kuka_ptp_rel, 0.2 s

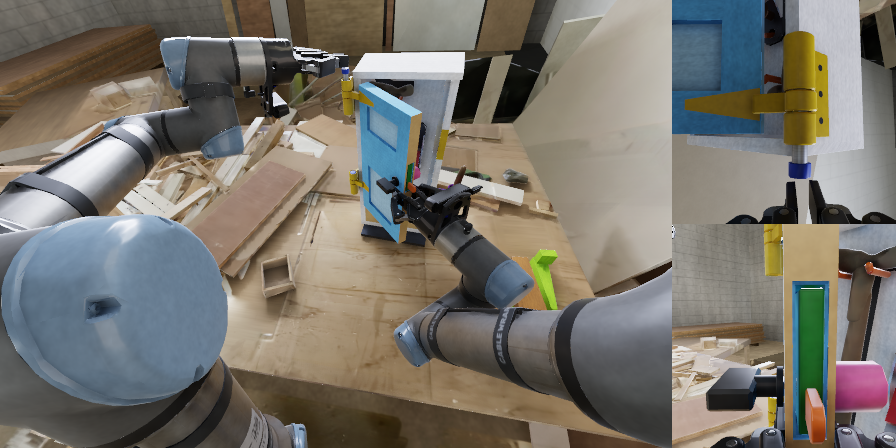R joints -50 -115 -127 62 87 -1, 577 -9 302, 80 60 0, 60 -80 1, 25. L joints -73 -101 -89 -22 23 -150, 697 123 536, 59 -78 -21, 80 60 -1, 12. Camera 73 6 734, 65 19 -74, 17 -98 -10

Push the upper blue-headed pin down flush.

R: GRIP(0.0)
L: PTP_REL {A1 0.14, A2 -0.22, A3 -0.30, A4 0.48, A5 -0.51, A6 0.28}
L: GRIP(0.0)
